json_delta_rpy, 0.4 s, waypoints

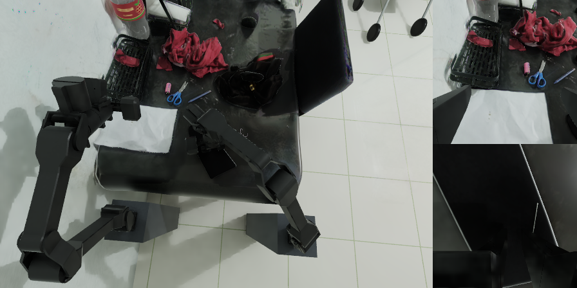R 291 21 36, -2 -2 -100, 26 -96 1, 14. L 350 310 277, 77 0 -63, 0 -100 0, 86. Camera 50 -2 847, 31 1 -95, 8 -100 1

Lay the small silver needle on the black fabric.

{"right": {"position": {"x": 8.5, "y": -23.4, "z": -4.5}, "rotation": {"roll": -0.2, "pitch": -0.2, "yaw": -1.8}}, "left": {"position": {"x": -0.1, "y": 0.1, "z": 0.2}, "rotation": {"roll": 0.0, "pitch": -0.1, "yaw": 0.1}}}
